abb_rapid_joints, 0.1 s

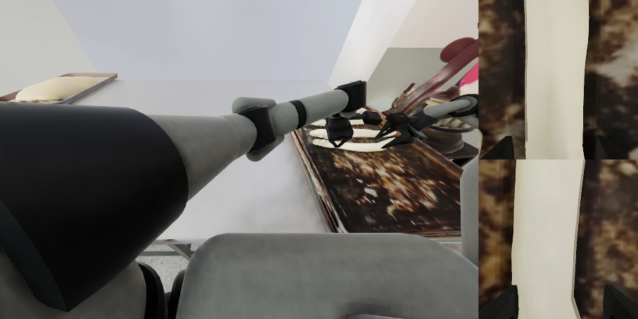R joints -41 72 -24 -62 10 -36 -86, 495 -488 80, 16 36 -92, 98 8 21, 43. L joints -63 -28 -55 -57 -8 52 -58, 501 -317 77, 10 -42 -90, -97 16 -18, 41. Torso joints 577. Base. Camera 66 61 422, 70 0 -72, 0 -100 0
T_ROB_R: MoveAbsJ [-41.0,72.2,-23.9,-62.0,10.1,-36.2,-85.9], vmax, fine, tool0;
T_ROB_R: g_MoveTo 43.1;
T_ROB_L: MoveAbsJ [-62.5,-28.5,-55.3,-56.9,-7.5,51.6,-58.1], vmax, fine, tool0;
T_ROB_L: g_MoveTo 40.9;
Set_torso [576.8];
Set_base [0.0,0.0,0.0];

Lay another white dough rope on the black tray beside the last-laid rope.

T_ROB_R: MoveAbsJ [-42.6,75.0,-26.6,-66.3,13.2,-33.8,-86.2], vmax, fine, tool0;
T_ROB_R: g_MoveTo 43.8;
T_ROB_L: MoveAbsJ [-65.6,-25.9,-54.7,-62.4,-5.9,54.4,-60.0], vmax, fine, tool0;
T_ROB_L: g_MoveTo 42.4;
